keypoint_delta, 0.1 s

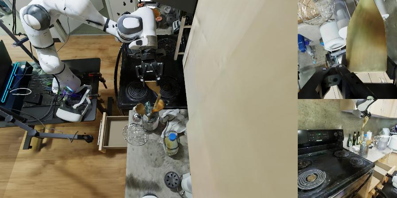R 1 659 401, 7 51 -86, 94 -32 -11, 61. Camera 1117, -1 90 44, 100 1 0

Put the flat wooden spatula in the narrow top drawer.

R501496502530491500456518507
